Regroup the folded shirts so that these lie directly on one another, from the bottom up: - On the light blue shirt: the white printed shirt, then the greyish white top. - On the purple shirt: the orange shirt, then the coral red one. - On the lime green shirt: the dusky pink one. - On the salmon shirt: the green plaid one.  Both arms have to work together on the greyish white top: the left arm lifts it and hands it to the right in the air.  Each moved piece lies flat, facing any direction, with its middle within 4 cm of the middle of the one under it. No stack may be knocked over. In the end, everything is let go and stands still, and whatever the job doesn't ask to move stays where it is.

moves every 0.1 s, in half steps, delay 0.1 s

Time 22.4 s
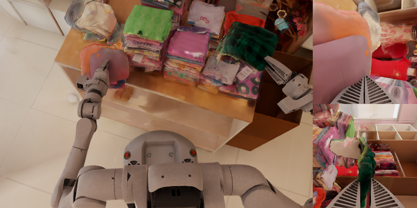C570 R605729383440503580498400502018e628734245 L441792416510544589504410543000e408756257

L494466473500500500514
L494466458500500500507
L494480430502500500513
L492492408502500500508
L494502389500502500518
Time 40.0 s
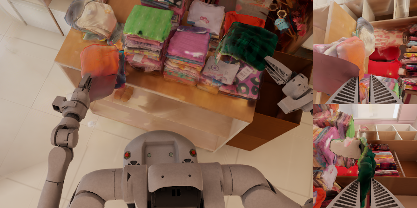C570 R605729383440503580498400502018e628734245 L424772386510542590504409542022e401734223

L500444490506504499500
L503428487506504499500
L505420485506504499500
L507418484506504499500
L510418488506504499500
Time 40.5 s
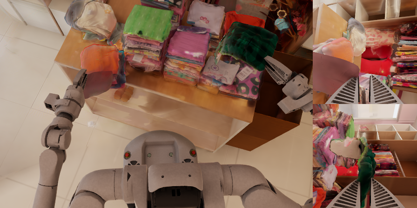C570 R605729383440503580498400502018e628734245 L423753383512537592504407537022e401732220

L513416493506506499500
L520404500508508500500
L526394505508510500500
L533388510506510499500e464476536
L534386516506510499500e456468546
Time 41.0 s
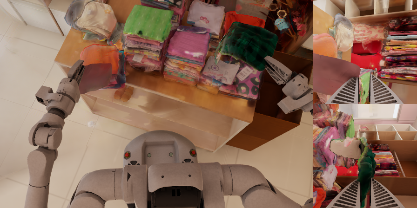C570 R605729383440503580498400502018e628734245 L427732382518532593505405532022e399730222

L541390520506512501500
L542388524508512500500
L545396540506512501500
L552406553506512501500
L560426565504512501500
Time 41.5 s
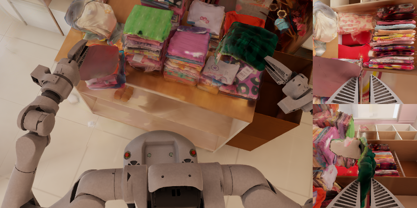C570 R605729383440503580498400502018e628734245 L439704390529528592507404527022e388720241

L562444573504512501500
L557452578506508501500
L555462579506506501500
L549474572504504501500
L540472565504504501500
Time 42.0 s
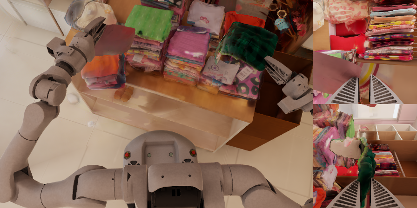C570 R605729383440503580498400502018e628734245 L454700407536528589509404526022e382711263

L532472559506504501500e502476571
L530468555506502501500
L528472556506502501500
L528468556506502501500e508490570
L537470564506502501500e518516588
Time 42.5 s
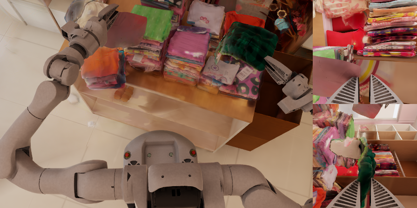C570 R605729383440503580498400502018e628734245 L464702422540528587510404526022e383705281

L546464574506504501500
L552462583506506499500
L556462587508506498500e546528605
L562470585506506499500e553526600
L570484584504508497500
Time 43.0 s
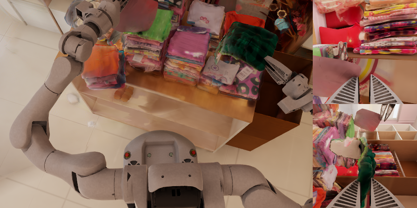C570 R605729383440503580498400502018e628734245 L476700441543527586512404524022e391709304

L561484581504508499500
L557484578504506499500
L543484559502504500500
L530484539
L514488520
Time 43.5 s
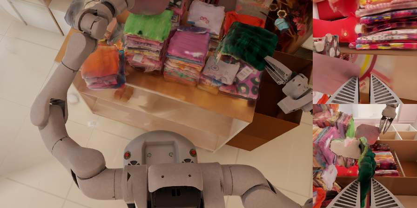C570 R605729383440503580498400502018e628734245 L490700459548526583512404524022e402709321

L506492507
L498496502
hold
hold
hold
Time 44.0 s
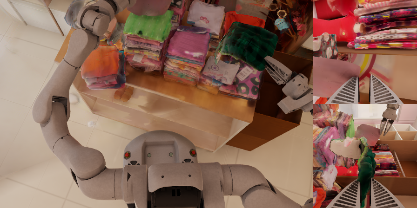C570 R605729383440503580498400502018e628734245 L491699460549526583512403523022e404709323

hold
hold
hold
hold
hold
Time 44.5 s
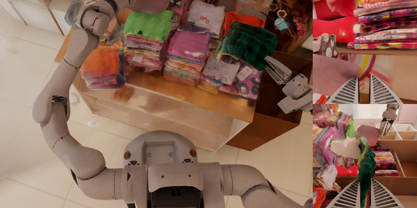C570 R605729383440503580498400502018e628734245 L491699461548526584512403523022e404708323

hold
hold
hold
hold
hold
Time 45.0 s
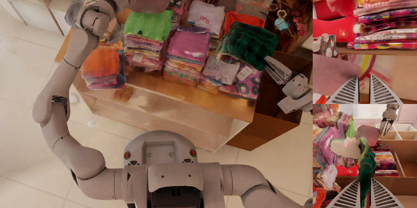C570 R605729383440503580498400502018e628734245 L491699461548526584512403523022e404708323

hold
hold
hold
hold
hold
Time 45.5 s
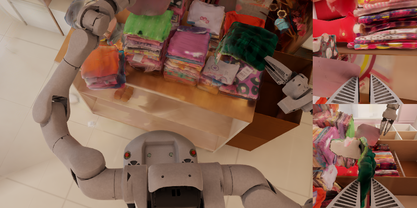C570 R605729383440503580498400502018e628734245 L491699461548526584512403523022e404708323

hold
hold
hold
hold
hold
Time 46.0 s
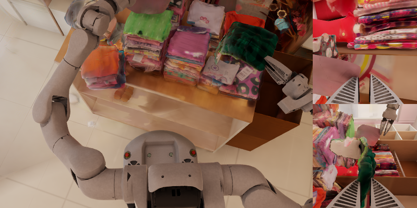C570 R605729383440503580498400502018e628734245 L491699461548526584512403523022e404708323

hold
hold
hold
hold
hold
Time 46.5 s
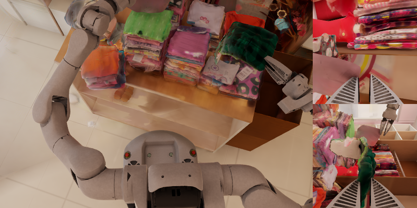C570 R605729383440503580498400502018e628734245 L491699461548526584512403523022e404708323

hold
hold
hold
hold
hold
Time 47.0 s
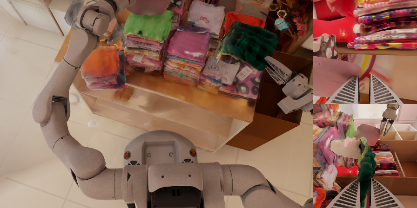C570 R605729383440503580498400502018e628734245 L491699461548526584512403523022e404708324

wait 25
L503504514500508500500
L503506526500516500500
L505508536500520500500
L508506539500522500500
L508510529500518498500
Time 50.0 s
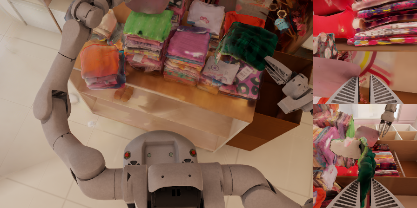C570 R605729383440503580498400502018e628734245 L491702466557527578516404521022e406705326

L506512519502512498500
L506520507500506498500e516516509
L504524501e511528502
L508528480
L501520463
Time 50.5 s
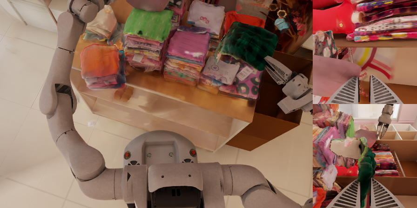C570 R605729383440503580498400502018e628734245 L492705469562526574517403519022e409705329

L494510452
L493510446
L493512444
L493514444e476538462
L495518444e478540462
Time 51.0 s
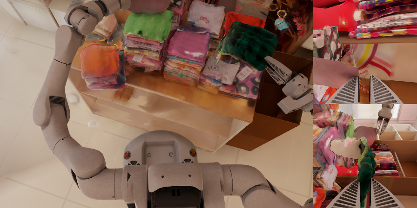C570 R605729383440503580498400502018e628734245 L490706456562525574517403519022e402712320

L497526445
L495528446
L495530446
L496536448
L494540448
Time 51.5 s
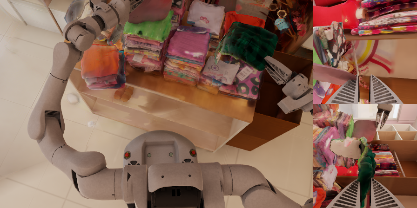C570 R605729383440503580498400502018e628734245 L489709444563525574517403518021e397718311

L494546450
L494548452e489532455
L495550454e491534455
L499558455
L496550462
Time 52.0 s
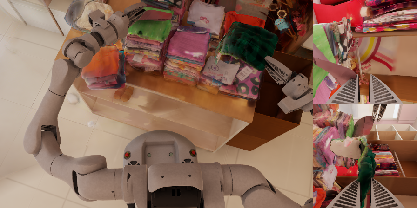C570 R605729383440503580498400502018e628734245 L488717432563525574516403519021e393724300

L496542468
L496526482
L499514494e503514493
L496504501e504512499
L500504498
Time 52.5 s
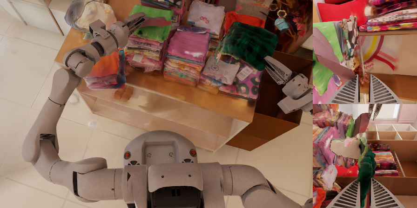C570 R605729383440503580498400502018e628734245 L488722428563526574516403520021e391726294

L500504498
L500504498
hold
hold
hold
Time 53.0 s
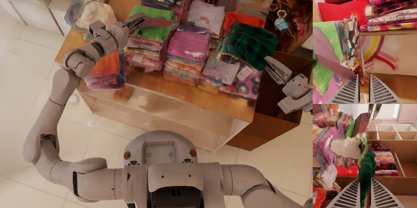C570 R605729383440503580498400502018e628734245 L487723427562526574517403520021e392727294

hold
L498512492
L497524484
L495540476
L494548471
L496554468e502528461
L498554470e505532462
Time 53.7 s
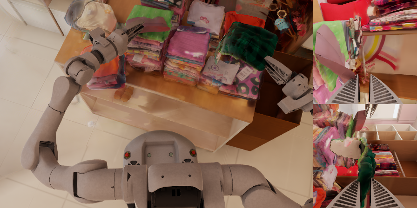C570 R605729383440503580498400502018e628734245 L486729423562525574516403519021e391729288

L503554473
L502550477
L500550482
L500550482
L501548484
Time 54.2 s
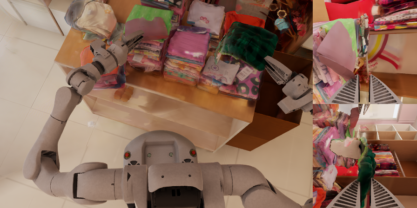C570 R605729383440503580498400502018e628734245 L485740418562524574516403519019e391734280

L501550485
L500538490
L498530492
L499526494
L499526496
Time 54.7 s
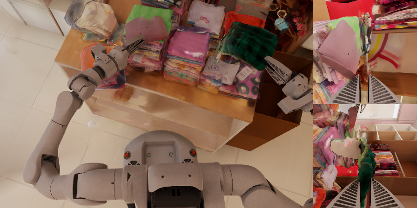C570 R605729383440503580498400502018e628734245 L485743416563523574515403518016e391735278

L499524496
L499524496
L499526496
L499526496
L499524496
L499524496
L499524496
L499524496
L499526496
L498512498
L498498500
L498482502
L499468504
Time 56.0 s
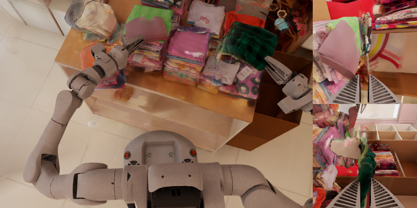C570 R605729383440503580498400502018e628734245 L485742416563525574516403519017e391735279

L504470518
L506480529
L503490536
L502494538
L506496540
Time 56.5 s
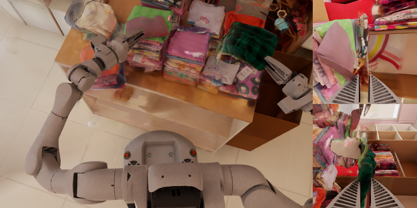C570 R605729383440503580498400502018e628734245 L486738422562526574517403520019e392733285

L506496540
L503494536
L502496532
L502498520
L500500508
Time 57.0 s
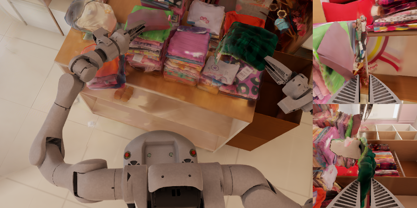C570 R605729383440503580498400502018e628734245 L487737430562526574516403520019e394733293

hold
L500506500
L500504500
L500504500
Le504508501
Le504508499
hold
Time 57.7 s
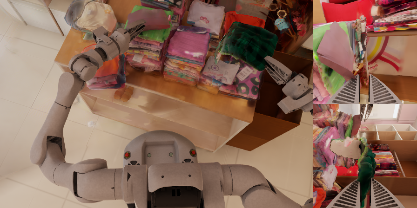C570 R605729383440503580498400502018e628734245 L487737431562526574517403520019e395734294

hold
hold
L500508500
L500516500
L501516494
L503516487
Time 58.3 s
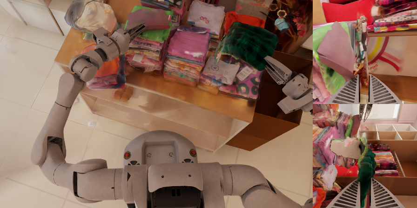C570 R605729383440503580498400502018e628734245 L487740431562526574516403520019e395735293

L503512485
L503510485
L502508489
L501506496
L500504498
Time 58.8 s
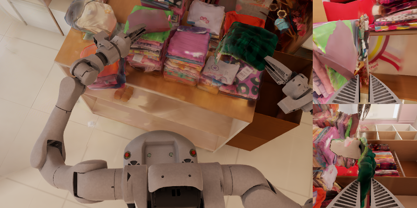C570 R605729383440503580498400502018e628734245 L487741428563525574516403520019e395735290

hold
hold
L502504498508500500500
L501504496515500501500
L504510491519500504500
L504510491525500503500
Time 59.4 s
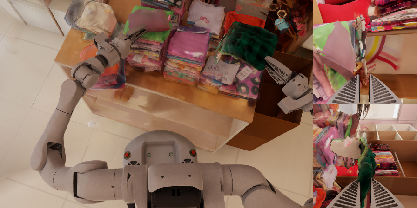C570 R605729383440503580498400502018e628734245 L487741428562520576517402512019e395737288

L506512489525502503500
L504514489525500503500
L504516489525500503500
L506520489525500501500
L504520491525500501500
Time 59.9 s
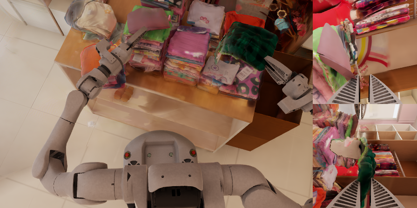C570 R605729383440503580498400502018e628734245 L488742426562503579521403488019e396741282

L502520491525500501500
L500518492521500502500
L501518494515500501500
L499520496508500500500
L499522496
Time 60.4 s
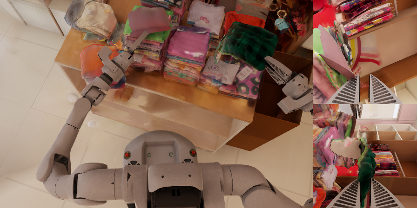C570 R605729383440503580498400502018e628734245 L489746423563489577522408469019e398745280

L500518498
L500514500
L500512500
L500512500
L500512500
L500512500
L500510500
L500510500
L500510500
L500510500
L500510502
L500510502
L500510500
L500516500
L500520498
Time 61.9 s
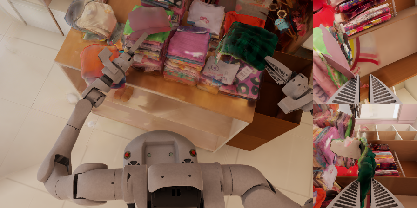C570 R605729383440503580498400502018e628734245 L489747423562488577522408468019e399746280

L502524498
L501526496
L502526498
L502524498
L502522500
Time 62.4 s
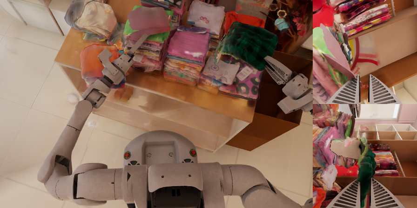C570 R605729383440503580498400502018e628734245 L489747422562487577521408467018e399746280

L502522500
L502522500
L502522500
L502522500
L502522500
L502522500
L502522500
L502522500
L502522500
L502520500
L502520500
L502522500
L501510504
L501498506
L502488508496498501506
L501478506496500501506
L503472504498500500521
L504472499500500500519
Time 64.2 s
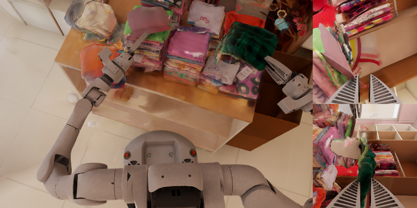C570 R605729383440503580498400502018e628734245 L489745423562490578523408469028e398745280

L505474497500500498526
L504474497500500498519
L504476497500500500526
L504476497500498500519
L504476497500498498527
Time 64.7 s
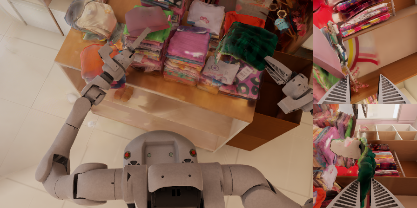C570 R605729383440503580498400502018e628734245 L491739422562489577523408469062e397744280

L504478497500500498520
L504480497500500500525
L504480497498500500518
L502488500498500498511
L500496502500498500505e505506497
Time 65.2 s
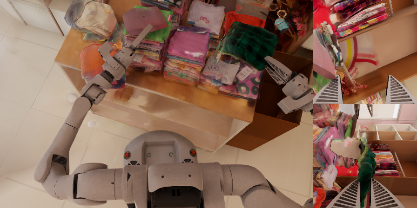C570 R605729383440503580498400502018e628734245 L492734421562489577523408469095e397743280

hold
hold
hold
hold
L496512503500500500483
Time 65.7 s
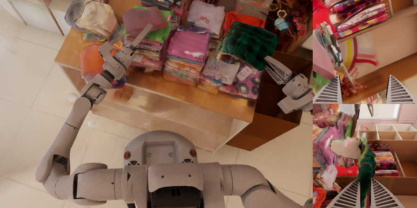C570 R605729383440503580498400502018e628734245 L492734422562489578523408469096e397744280

L493522506500500500483
L493532506500500498468
L496532503500502498478
L496534503500502500468
L495530505500502500479
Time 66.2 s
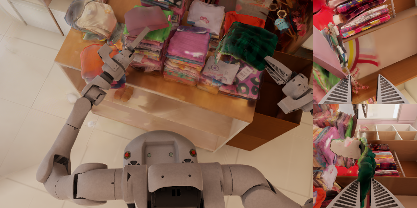C570 R605729383440503580498400502018e628734245 L489740423561489578523408470047e398745280

L497528505500502500471
L497524505500500500482
L499518504502500498492
L499510504
L498504502500500500488
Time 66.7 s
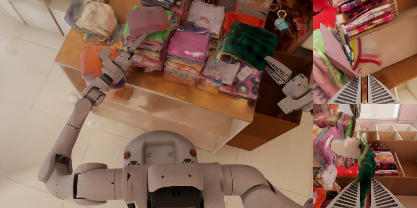C570 R605729383440503580498400502018e628734245 L488747425562489578522407469011e399746280

L500500500500500500488
L502498500500502500490
L502498500500502500491
L502496500502500500491
L502496500
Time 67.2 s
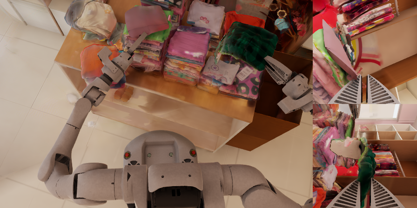C570 R605729383440503580498400502018e628734245 L488748425562490578523408470009e399746281

hold
hold
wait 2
L500498500494500499491
L500498500485500499491
L500498500479502496491
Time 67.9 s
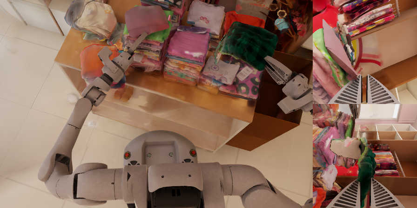C570 R605729383440503580498400502018e628734245 L488748425561492578523407472009e399745281

L502500498475502497491
L502500498473502497491
L504500497473502499491
L504502497478502500491
L504504497482500500491
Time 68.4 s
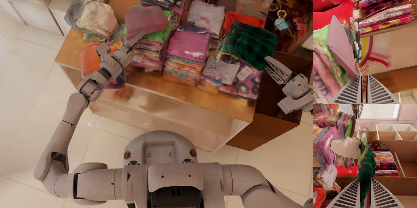C570 R605729383440503580498400502018e628734245 L488746425562507578519402494009e396742282

L504508497484500499491
L502508498484502499491
L502510498482502500491
L501510496482500500491
L501512496482500500491
